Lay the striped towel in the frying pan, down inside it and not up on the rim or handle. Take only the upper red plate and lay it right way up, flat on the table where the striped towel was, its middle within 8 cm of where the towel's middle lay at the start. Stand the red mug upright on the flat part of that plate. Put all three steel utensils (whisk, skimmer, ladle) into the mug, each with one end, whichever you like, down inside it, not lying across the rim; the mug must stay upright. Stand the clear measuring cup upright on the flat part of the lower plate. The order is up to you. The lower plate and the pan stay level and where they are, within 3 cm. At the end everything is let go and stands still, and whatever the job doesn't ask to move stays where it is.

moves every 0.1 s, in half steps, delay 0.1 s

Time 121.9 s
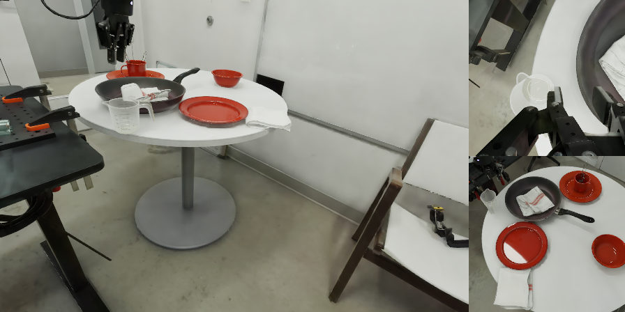C532 R419541422484599501517502599037e358397371

R526504439503492493500
R525508440503492493500
R525512444504492495500
R526514446504494495500
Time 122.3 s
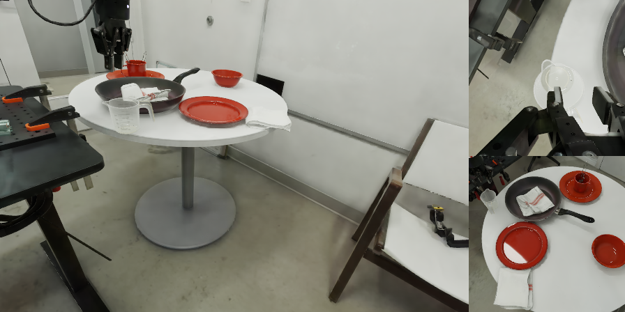C532 R422543412487599500515502599037e357397369

R526514449502494496500
R527512458502494496500
R524510467501494497500
R524510474502494499500
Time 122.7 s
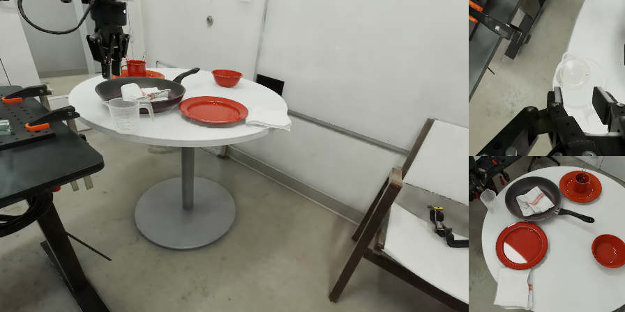C532 R424546404488599501515501599037e357397367

R523510480502494499500
R523510480
R524512482
R523512480
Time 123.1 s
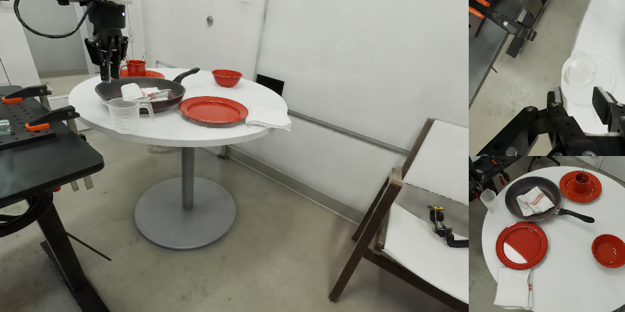C532 R424547401489599501515501599037e358397367

R524512482
R522508485
R522506490
R520504494
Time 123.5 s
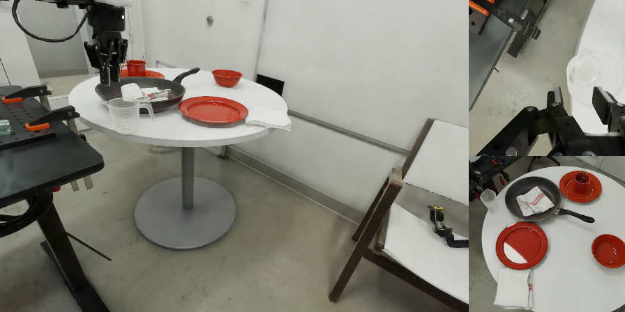C532 R425548399489599501515501599037e359397367

R521502495
R519502497
R519502497
R519502497
R516502499
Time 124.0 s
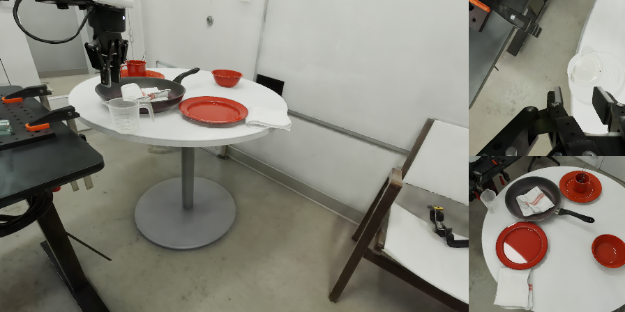C532 R425549398489599501513500599037e359397368

R513500501
R507500503
hold
hold
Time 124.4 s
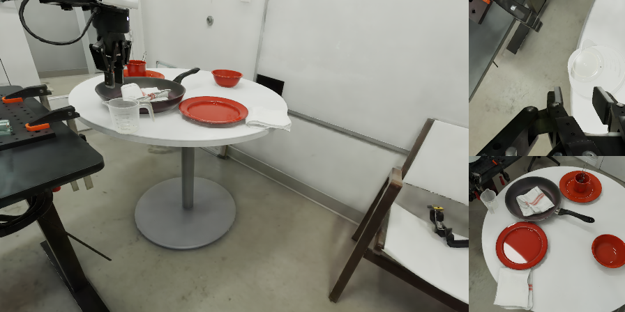C532 R428549398489599501512500599037e361398368

R496498501
R496498501
R496498501
R496498501
R496498501
R496498501
R496498501
R489528502
R485554503
R486560505
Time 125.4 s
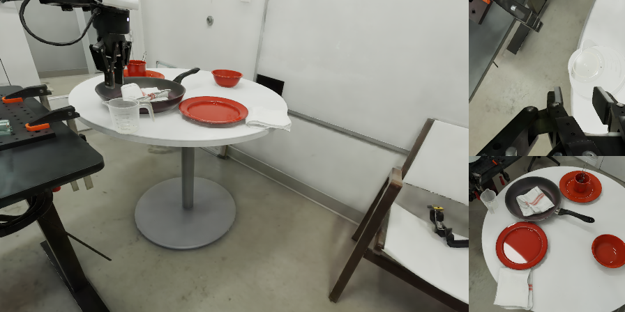C532 R427550398489599501513500599037e362398369

R487570506
R493568507
R494562509
R496556508
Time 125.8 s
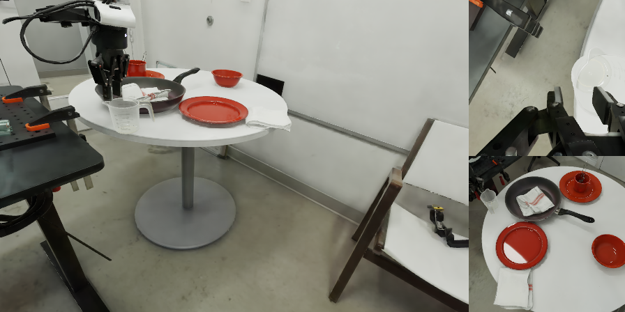C532 R425558398488599501513500599037e368400374

R500540507
R503532508
R506528508
R507526510
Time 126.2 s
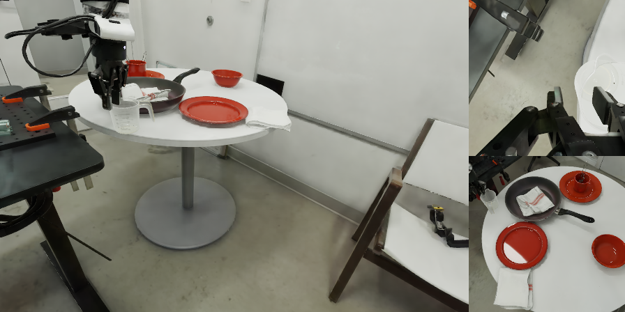C532 R424563398488599501513501599037e374402378

R506528508
R506528508
R504528507
R506522506
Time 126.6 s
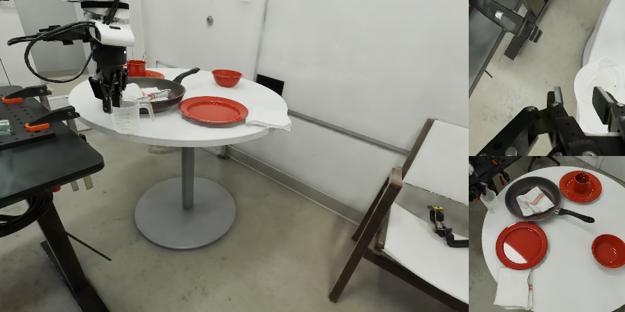C532 R423566398488599501513500599037e376403380

R508516504
R509510503502500499463
R509508503502500499463
R508506502502500499466
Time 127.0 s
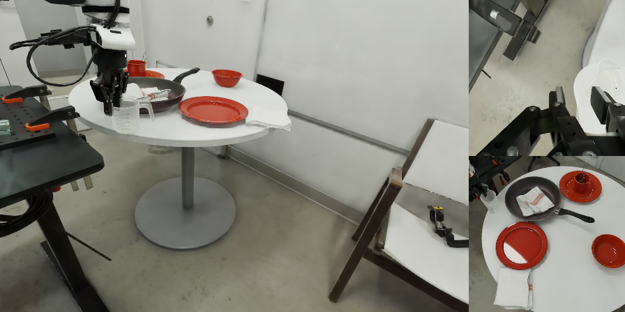C532 R423568399488599501512500599029e378404381

R504506499500500500475
R502504499500500500484
R500502500500500500493
R497500499500502500495
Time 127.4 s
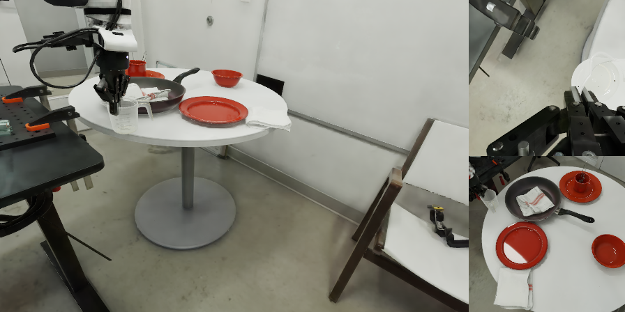C532 R424569399488599502512500599005e379404382

R497502499
hold
R501466502
R502430503
